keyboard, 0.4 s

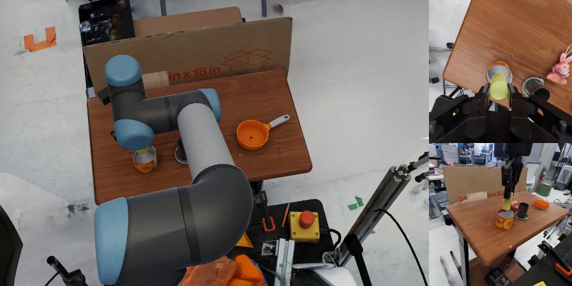R -191 1224 687, 1 100 0, 80 0 60, 27. Camera 1364, 0 88 48, 100 0 0

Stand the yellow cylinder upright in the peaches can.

> f12 x16
